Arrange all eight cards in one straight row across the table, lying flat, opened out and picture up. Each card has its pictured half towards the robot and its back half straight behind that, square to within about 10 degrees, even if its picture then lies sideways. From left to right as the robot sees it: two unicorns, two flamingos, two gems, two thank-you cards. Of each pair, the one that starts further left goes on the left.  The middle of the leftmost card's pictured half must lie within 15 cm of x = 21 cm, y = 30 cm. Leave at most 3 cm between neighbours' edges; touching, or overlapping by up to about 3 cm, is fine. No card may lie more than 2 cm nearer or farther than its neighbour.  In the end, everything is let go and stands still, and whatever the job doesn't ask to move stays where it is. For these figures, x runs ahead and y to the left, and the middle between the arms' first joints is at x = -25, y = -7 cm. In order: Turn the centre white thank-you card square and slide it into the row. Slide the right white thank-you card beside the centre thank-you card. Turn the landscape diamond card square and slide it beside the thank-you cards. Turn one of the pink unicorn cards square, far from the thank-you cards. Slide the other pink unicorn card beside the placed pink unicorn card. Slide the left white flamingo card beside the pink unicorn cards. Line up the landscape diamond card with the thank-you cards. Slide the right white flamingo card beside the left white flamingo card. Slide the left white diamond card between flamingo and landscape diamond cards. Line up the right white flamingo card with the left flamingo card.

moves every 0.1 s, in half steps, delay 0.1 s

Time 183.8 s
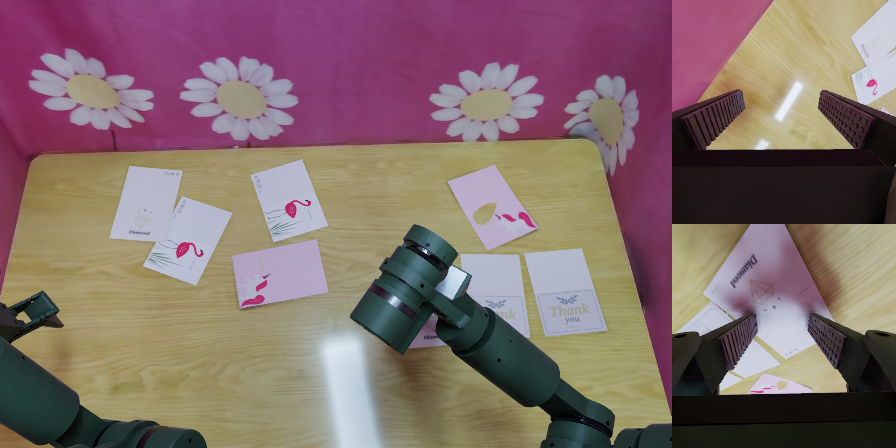C563 R539731335515597521416501555061e573690278 L398711310498597525574484565086e440686272

R498482500e504494516
R496482498e506494519
R496474498
R494474495
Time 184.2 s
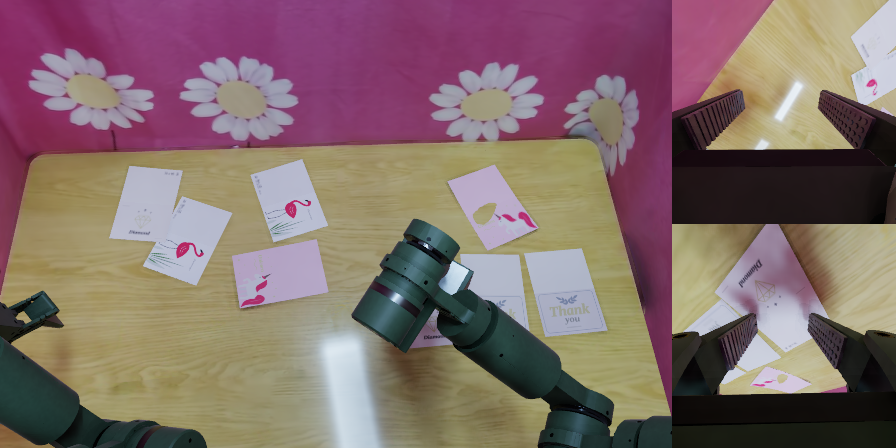C563 R539726334515597521416501554061e572688281 L398711310498597525574484565086e440686272

R496480496
R498490500
hold
hold
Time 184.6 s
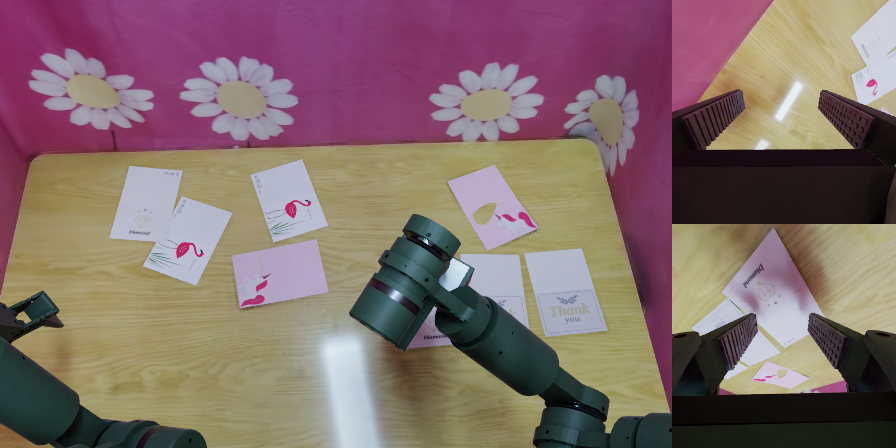C563 R538723334515597521416501554061e571686281 L398711310498597525574484565086e440686272

hold
L501498508500504502500e500500502
L507494529502520504500e497498506
L517490554503538508500e495496510
L527486577505554513500e493494513
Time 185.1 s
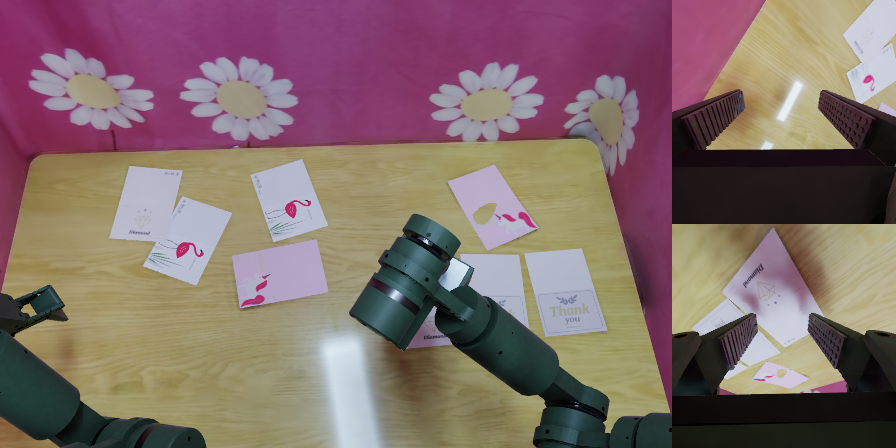C563 R538723334515597521416501554061e570686282 L399710315499596526581486556086e440686273

L543484594506570517500e490490517
L561484604506582519500e490488519
L580488606506590519500e488486525
L599492604506596517500e485484527
